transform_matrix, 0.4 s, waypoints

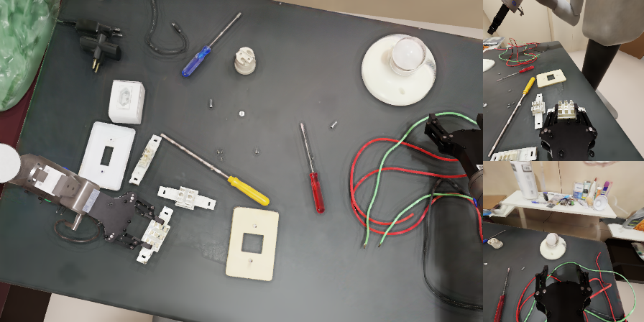R 465 -280 153, 79 13 -60, 15 -99 -1, 70. L 235 190 50, -28 -87 -42, -95 31 -1, 38. Camera 149 21 986, 24 3 -97, 14 -99 0
right matrix: 0.596 0.149 0.789 0.465 0.080 -0.989 0.126 -0.280 0.799 -0.012 -0.601 0.153; gripper: 0.070
left matrix: -0.132 -0.952 -0.276 0.235 -0.394 0.306 -0.867 0.190 0.910 -0.006 -0.416 0.050; gripper: 0.038

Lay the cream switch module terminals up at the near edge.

right matrix: 0.596 0.149 0.789 0.465 0.081 -0.989 0.125 -0.280 0.799 -0.011 -0.601 0.153
left matrix: -0.121 -0.955 -0.271 0.235 -0.385 0.297 -0.874 0.191 0.915 -0.001 -0.403 0.040; gripper: 0.024
